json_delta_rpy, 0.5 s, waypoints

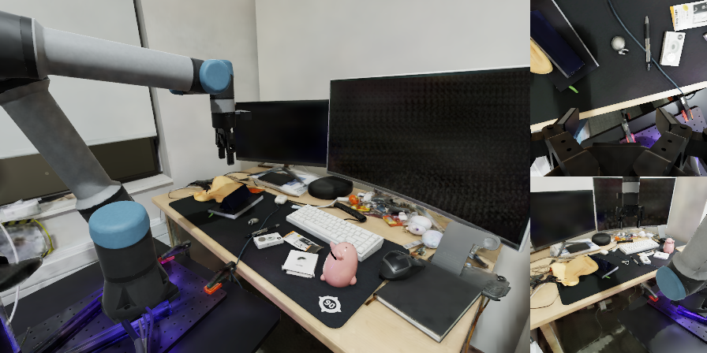R 372 25 264, -3 2 -100, -47 -89 0, 85. Camera -215 -576 487, 75 57 -33, 59 -81 -4

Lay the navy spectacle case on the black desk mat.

{"arm": {"position": {"x": 88.1, "y": 101.2, "z": -111.8}, "rotation": {"roll": -1.0, "pitch": -1.6, "yaw": 39.0}}}
